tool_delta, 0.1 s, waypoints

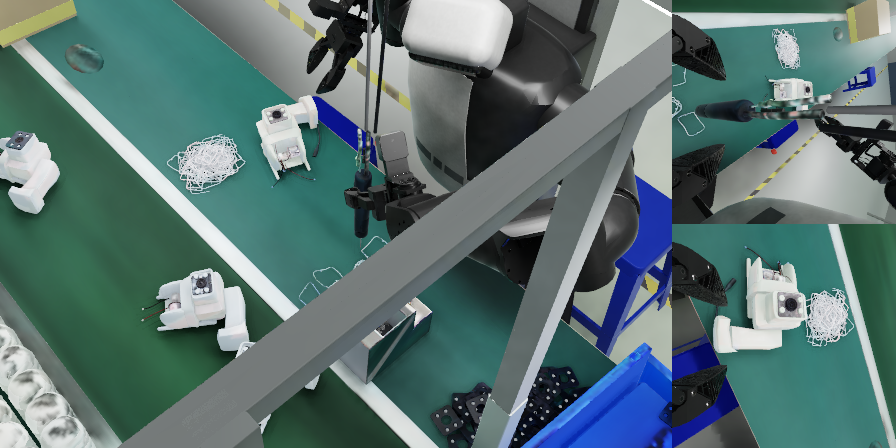R -54 1411 1492, -53 83 -18, -32 0 95, 69. L 71 1255 1038, -23 62 75, 96 0 30, 74. Camera 1545, 0 80 60, 100 0 0

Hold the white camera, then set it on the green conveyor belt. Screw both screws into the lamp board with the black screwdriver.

R493503503500500501499 L503499502500500501500
